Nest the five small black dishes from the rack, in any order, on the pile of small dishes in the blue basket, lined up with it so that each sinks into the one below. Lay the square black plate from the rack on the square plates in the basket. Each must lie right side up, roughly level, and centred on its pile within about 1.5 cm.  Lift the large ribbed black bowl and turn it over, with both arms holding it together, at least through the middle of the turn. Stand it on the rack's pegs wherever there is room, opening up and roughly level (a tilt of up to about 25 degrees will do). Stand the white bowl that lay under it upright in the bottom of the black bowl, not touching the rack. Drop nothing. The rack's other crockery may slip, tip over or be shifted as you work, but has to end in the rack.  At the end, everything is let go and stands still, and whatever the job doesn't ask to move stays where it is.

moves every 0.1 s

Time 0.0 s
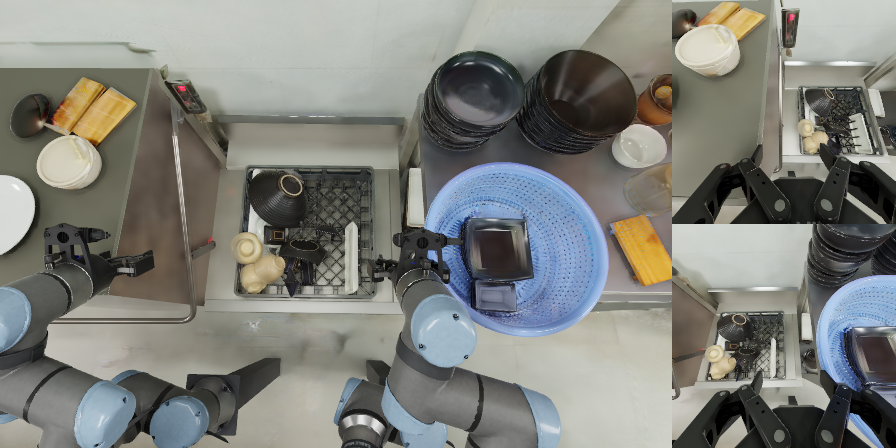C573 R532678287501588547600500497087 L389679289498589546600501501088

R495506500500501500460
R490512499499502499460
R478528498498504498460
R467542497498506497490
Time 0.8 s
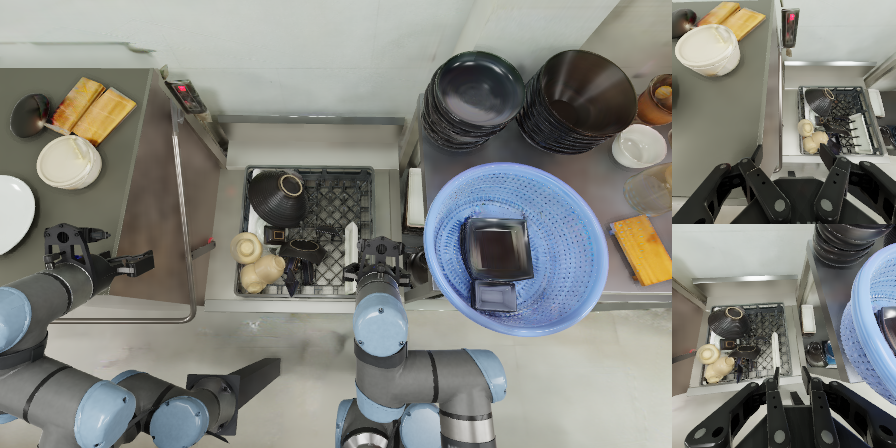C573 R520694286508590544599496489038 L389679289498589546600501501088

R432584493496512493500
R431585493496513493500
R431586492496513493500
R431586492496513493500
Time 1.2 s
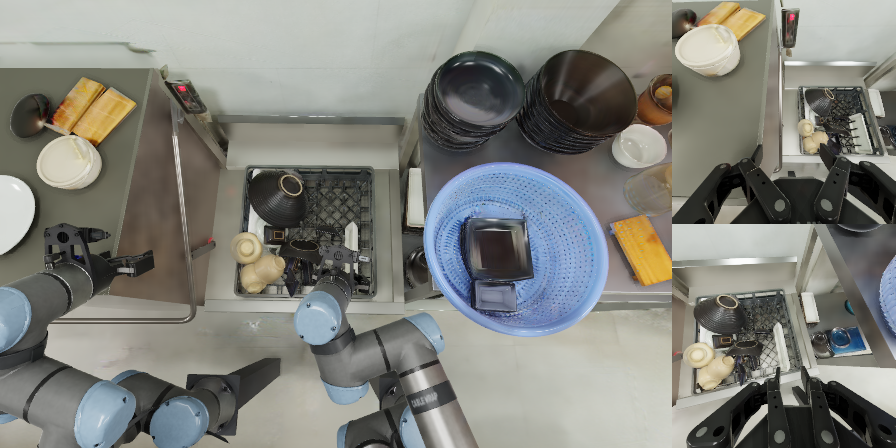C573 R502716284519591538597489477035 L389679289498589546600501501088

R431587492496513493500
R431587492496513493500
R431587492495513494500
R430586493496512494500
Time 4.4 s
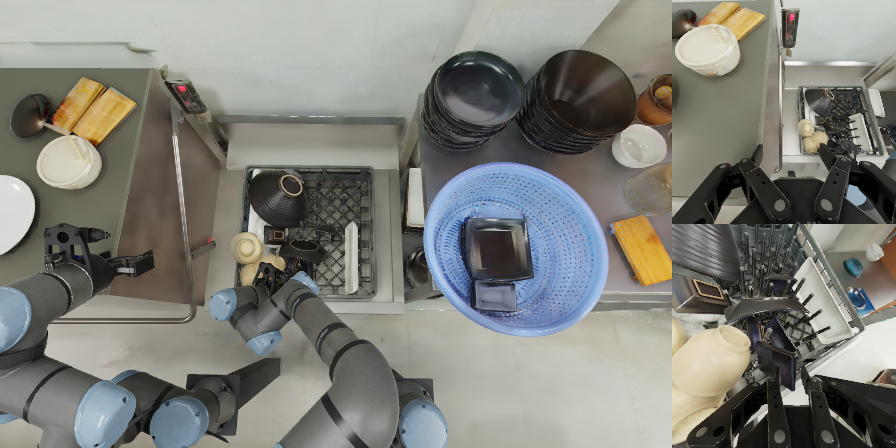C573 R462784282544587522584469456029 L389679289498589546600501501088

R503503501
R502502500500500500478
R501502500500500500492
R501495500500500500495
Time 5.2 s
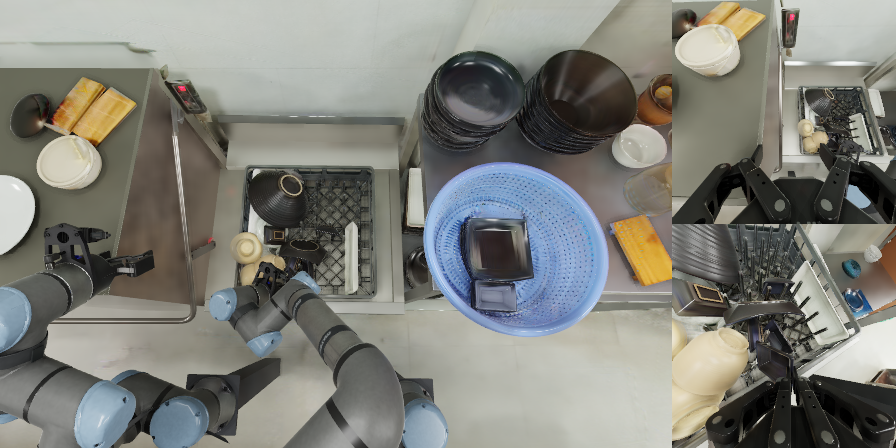C573 R463780281544587522584469456005 L389679289498589546600501501088

R500440501
R507429501499499502495
R514421501499498504495
R527415501497497508495
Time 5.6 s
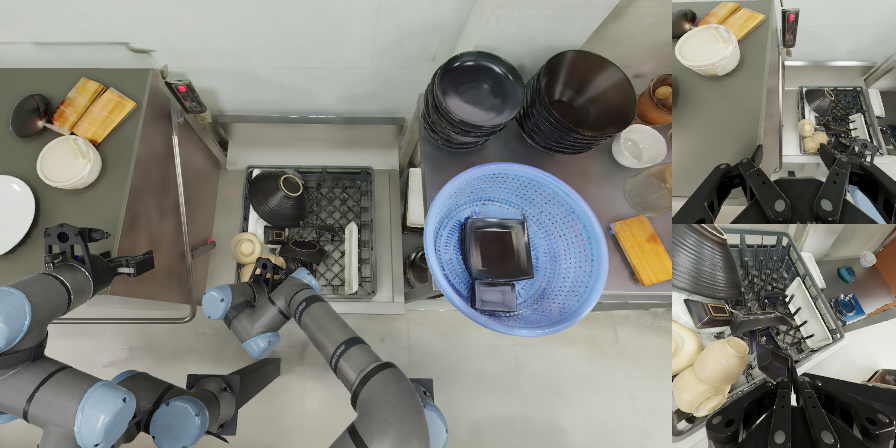C573 R465764282542588522585470457005 L389679289498589546600501501088

R538410501497495511495
R547408501496494514495
R554407499495493515495
R557406499495493516495
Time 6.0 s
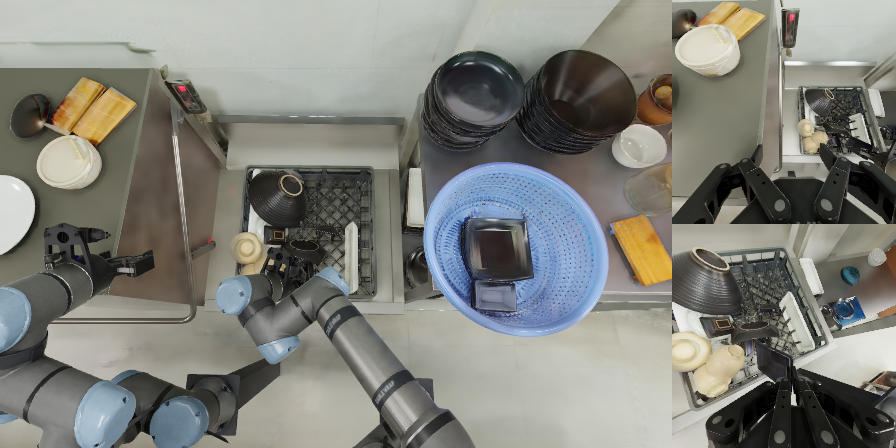C573 R475742282532593520589477461005 L389679289498589546600501501088

R559406499495493517495
R559406498495493517495
R559405498495493517495
R559404499495492517495
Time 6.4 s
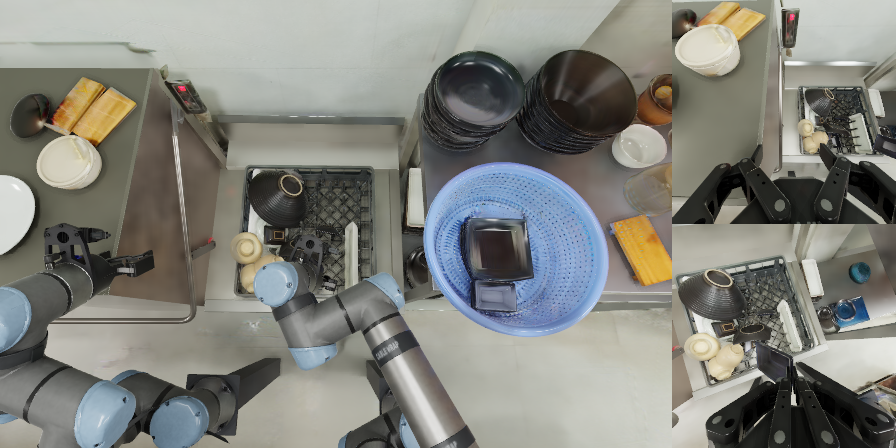C573 R487723283519597517593487467005 L389679289498589546600501501087

R560405498495492517495
R563406497495492517495
R565408495495493517495
R569411493495493517495
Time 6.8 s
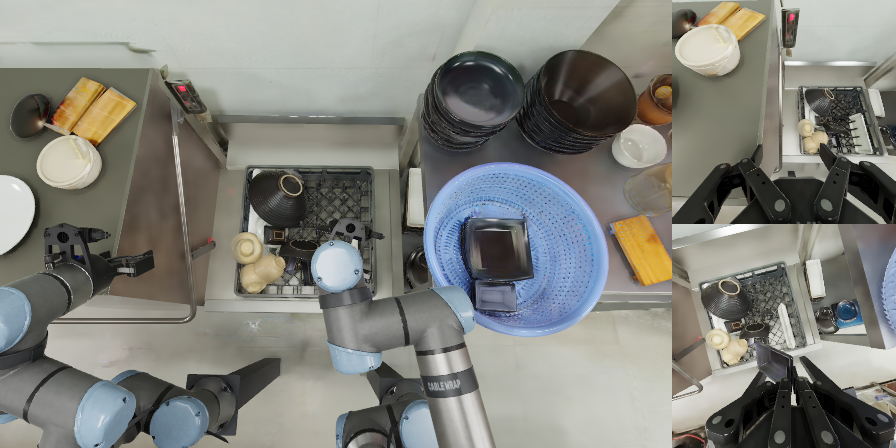C573 R504698283503599512597500474005 L389679289498589546600501501087

R573415491496493518495
R577420488496493518495
R581425486496493518495
R586432482496493517495
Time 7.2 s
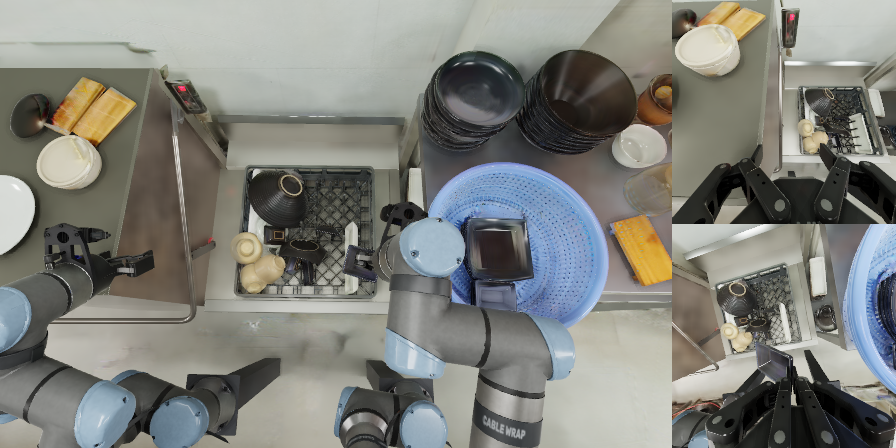C573 R520681281490599508597512479005 L389679289498589546600501501087

R590439480496493517495
R594449476496493516495
R597459474496493516495
R600471471496494515495
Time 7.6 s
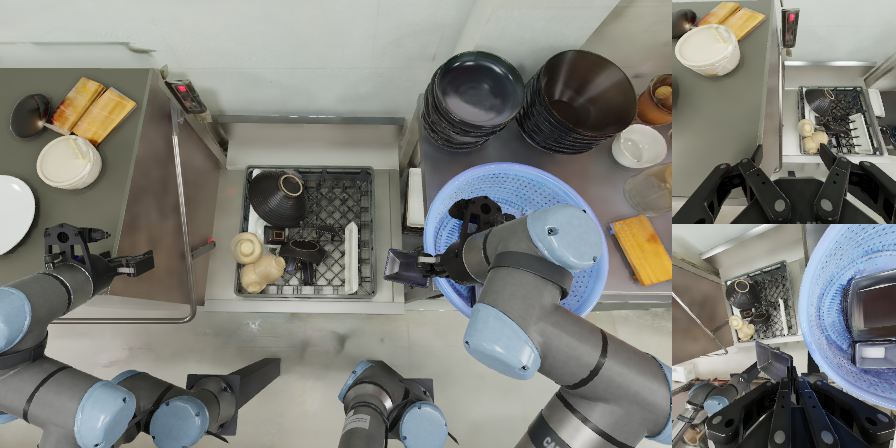C573 R546667276474597502595526484005 L389679289498589546600501501087

R602481470496494515495
R603495471496494515495
R603507472496494516495
R599525477495493516495
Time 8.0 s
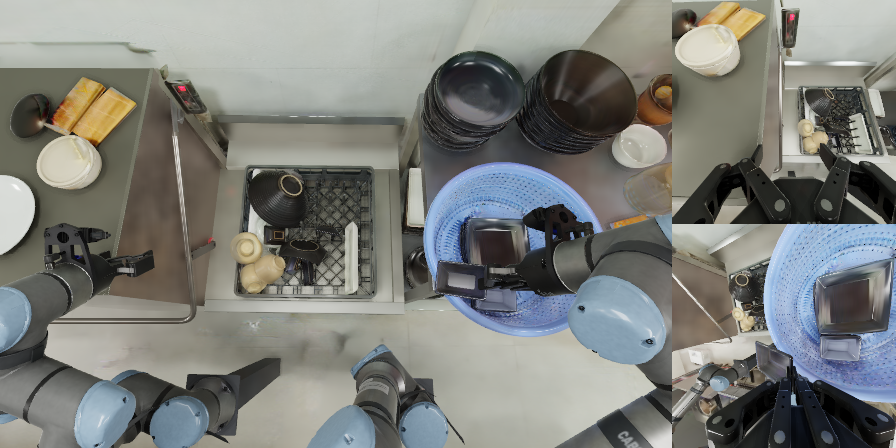C573 R571665270463593496592537488005 L389679289498589546600501501087

R594540481495493516495
R580551487495494515495
R568559493496494514495
R550556497497495511495
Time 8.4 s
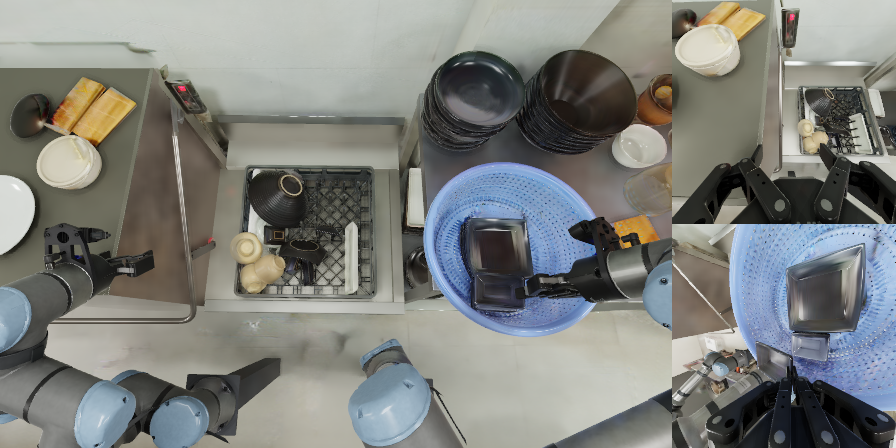C573 R591676267452587490587548491005 L389679289498589546600501501087

R537550500498496509495
R523535500498498506495
R513522500499499503495
R506512500
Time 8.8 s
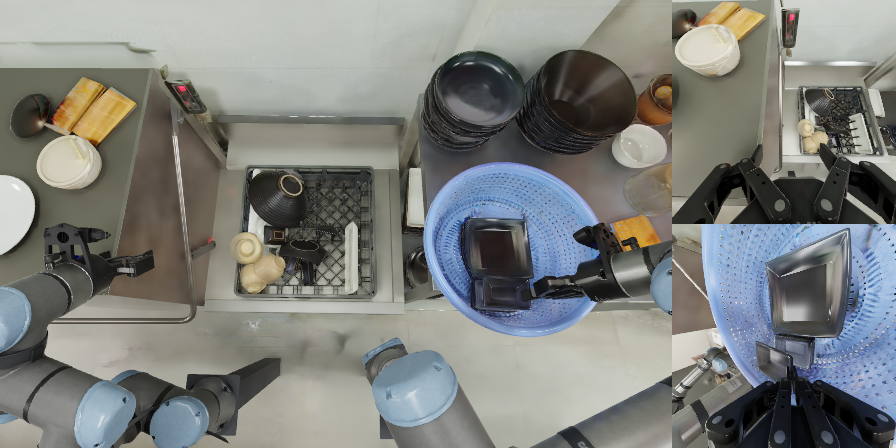C573 R598685267447584488585553492005 L389679289498589546600501501087

R503506500
R501503500
hold
hold
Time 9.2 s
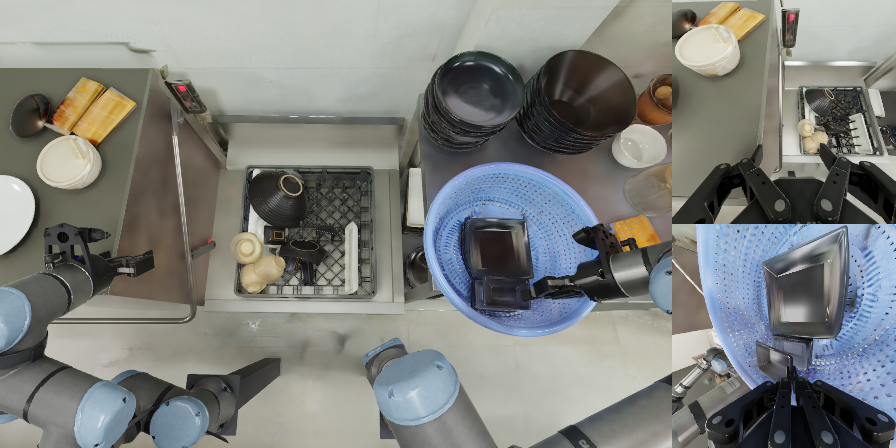C573 R599686267447584488585553492005 L389679289498589546600501501087

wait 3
R500505500499499501495
R501510500499498502495
R502519500498497503495
R502527500498497503495
R502528500498497503495
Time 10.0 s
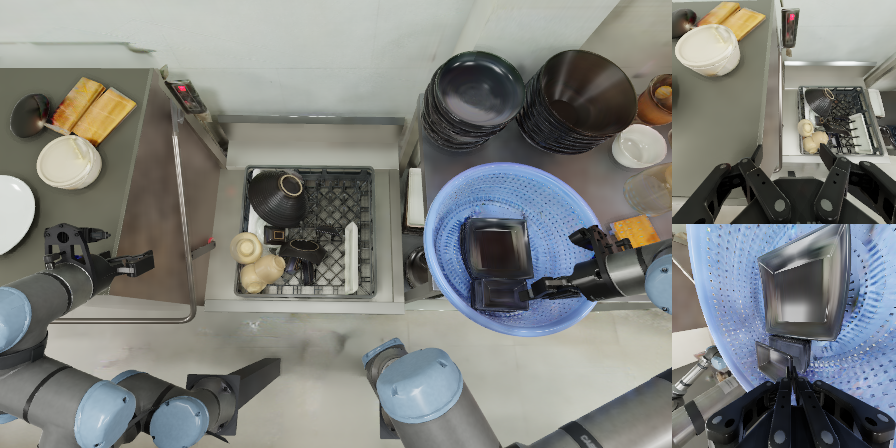C573 R599690267446583486584554493005 L389679289498589546600501501087

R501527500498498502495
R500519500
R500513500
R499506500500500500514
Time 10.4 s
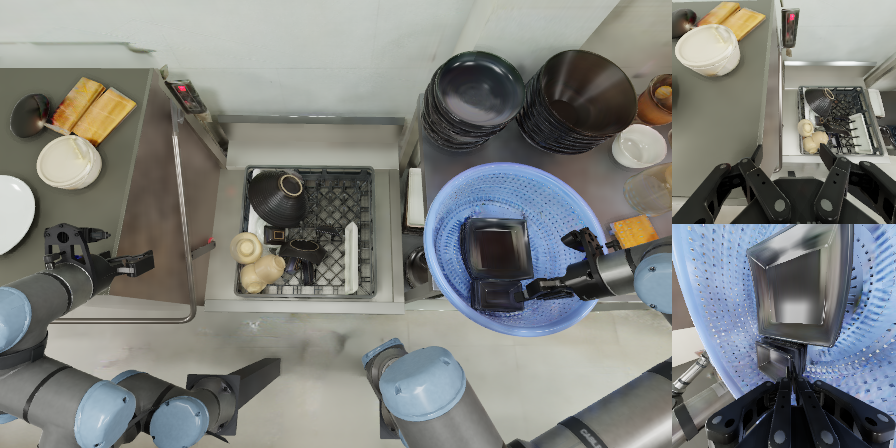C573 R599695267444582484583555493005 L389679289498589546600501501087

R498502500500500500513
R497500501500500500513
R496498501500500500513
R496498501
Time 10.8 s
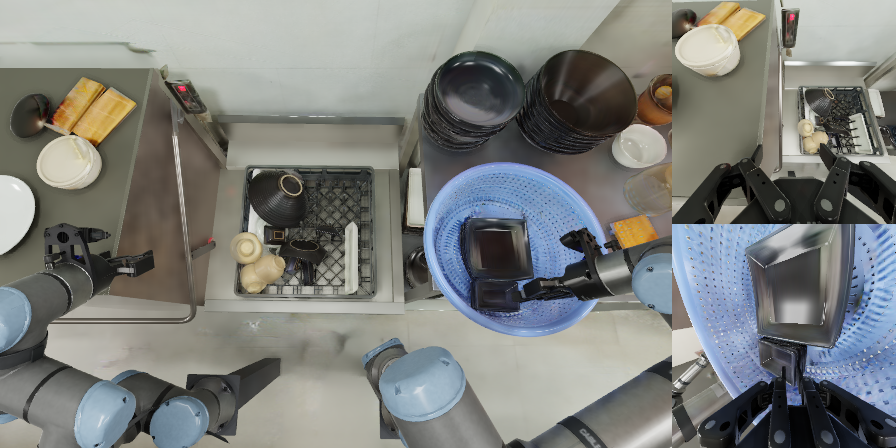C573 R599696267444582484583555493018 L389679289498589546600501501087

R497498501
R497498500
R498499500
R498499500
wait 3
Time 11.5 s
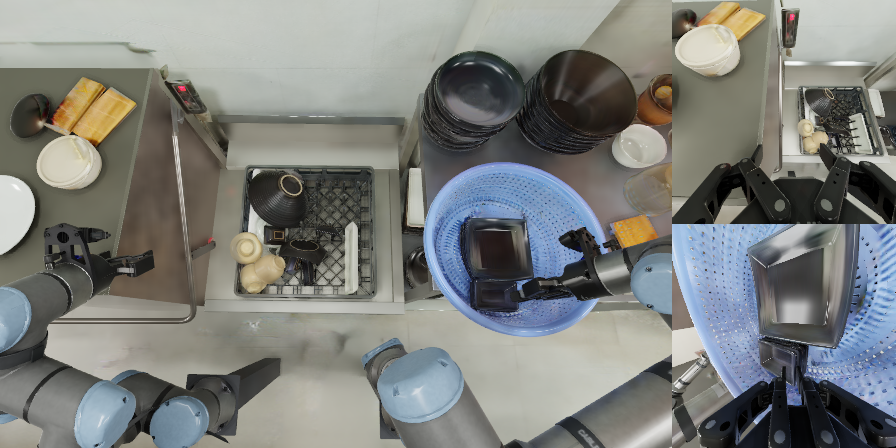C573 R598696267444582484583555493018 L389679289498589546600501501087

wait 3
R504492501
R508485503
R511464504
R514446504
R499429503504497496519
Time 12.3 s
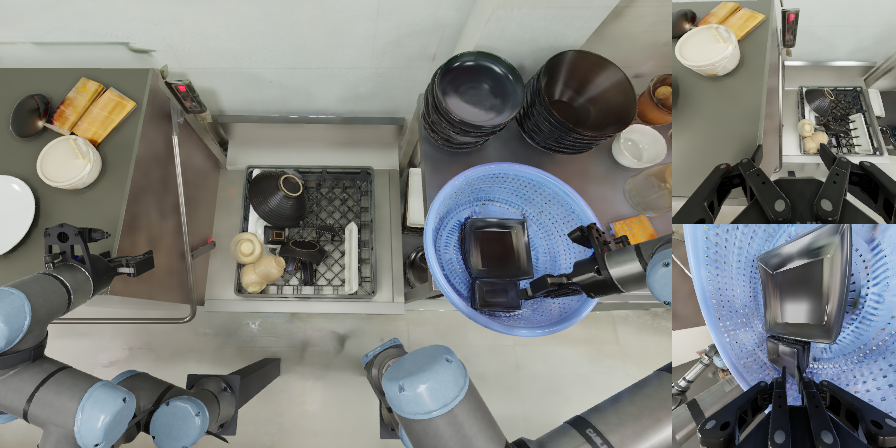C573 R600688268444582484583555493018 L389679289498589546600501501087

R484417501507494492519
R459420502512490487519
R437425504516486483519
R418444509519484480506
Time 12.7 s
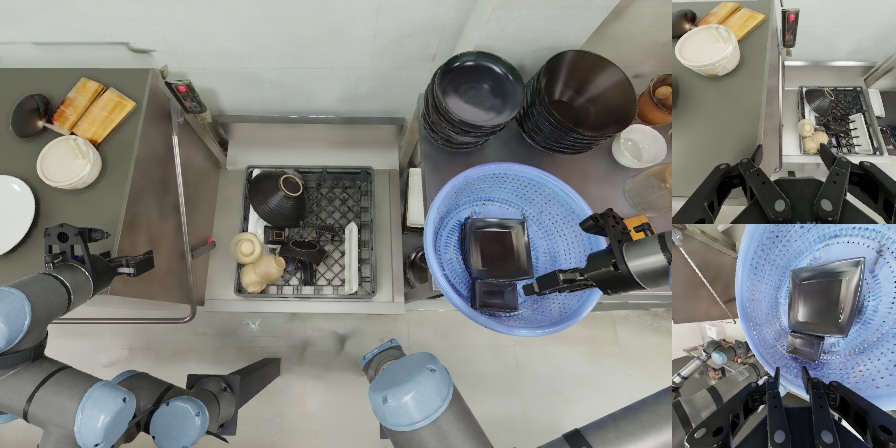C573 R592670269453587487588548504037 L389679289498589546600501501087

R405461514521482479500
R398479518522482478500
R393492521521482479500
R392504523521483479500
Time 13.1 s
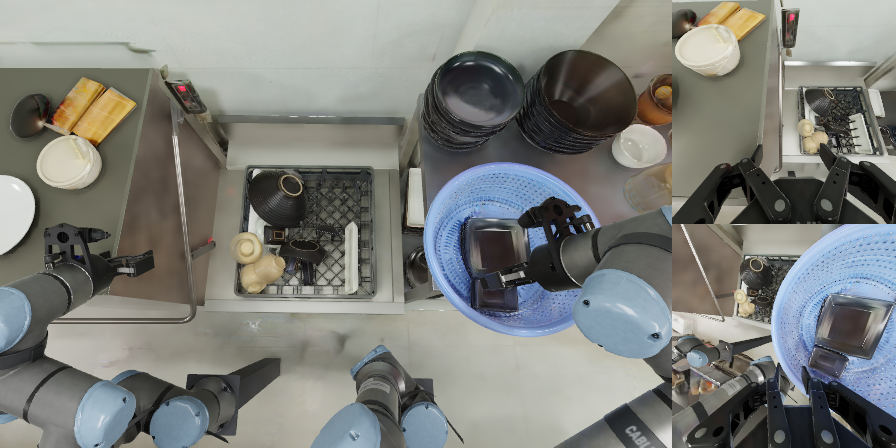C573 R568663273471596497593529524037 L389679289498589546600501501087

R391512524521483479500
R393524525522483479500
R395533525522482479500
R400545524522482478500
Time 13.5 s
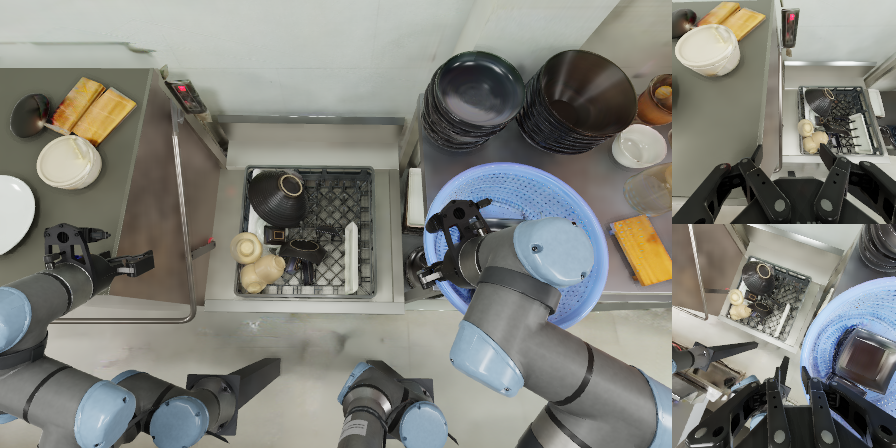C573 R545666278486599509592509539037 L389679289498589546600501501087

R404555523523482478500
R410565521523482478500
R415572520523482478500
R421579518522482479500
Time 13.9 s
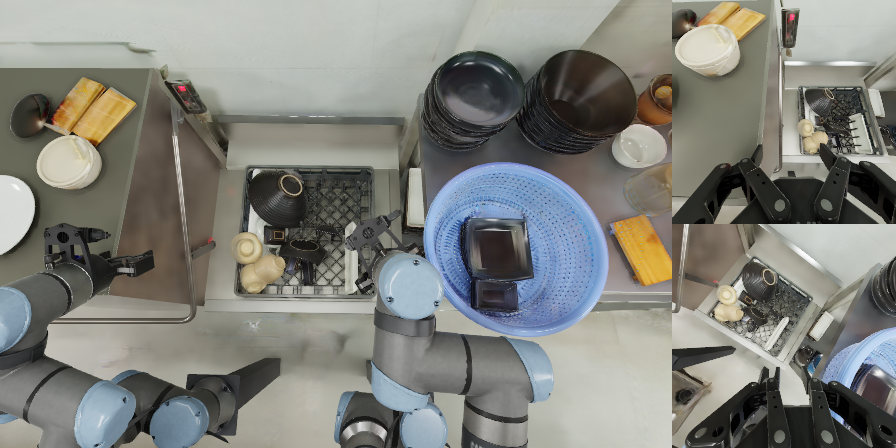C573 R520683284504596528582481553037 L389679289498589546600501501087

R426584517522482479500
R431590516522482479500
R435594515521483480500
R439596513521483480500
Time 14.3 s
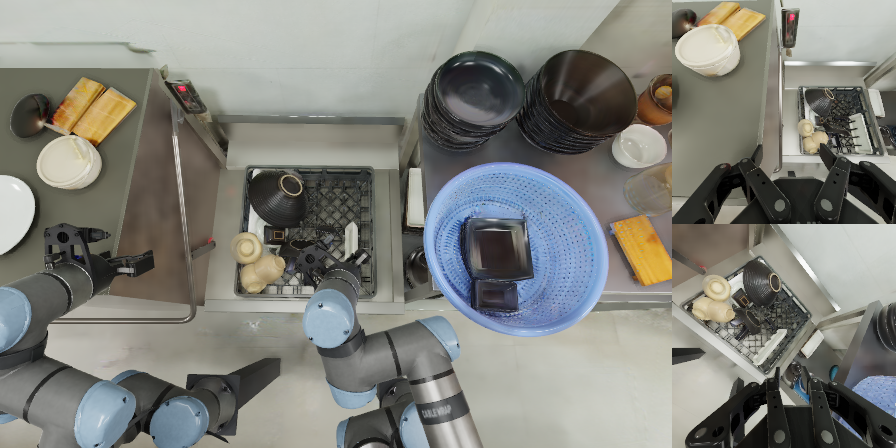C573 R503704289514587546568457559037 L389679289498589546600501501087

R442598512520484480500
R444598511520484480500
R446599510520484480500
R446599510520483480500
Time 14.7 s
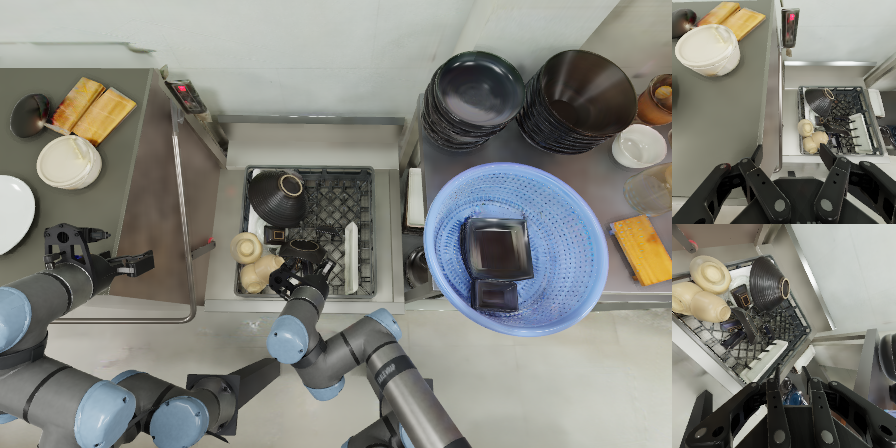C573 R489728293520575563551437559037 L389679289498589546600501501087

R447599510520483480500
R447599510520483480500
R448600509520484479500
R451596508519485480500
